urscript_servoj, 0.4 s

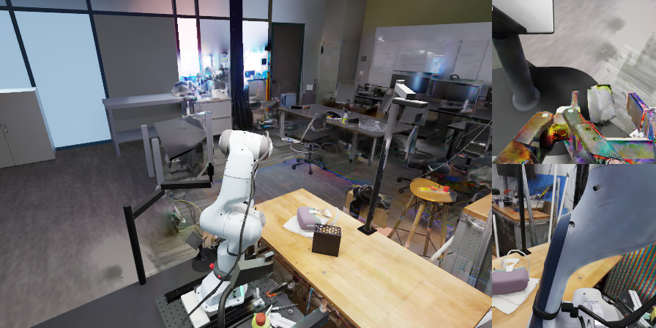R joints 34 22 16 -159 96 136 1, 67 325 14, -52 57 -64, 74 67 -2, 52. Camera -408 -792 1020, 47 78 -40, 86 -52 0
servoj([0.5993, 0.3757, 0.2747, -2.7741, 1.6692, 2.3712, 0.0182])
rq_move(105)

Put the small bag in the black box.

servoj([0.6235, 0.4575, 0.2820, -2.7246, 1.7224, 2.3984, -0.0496])
rq_move(106)
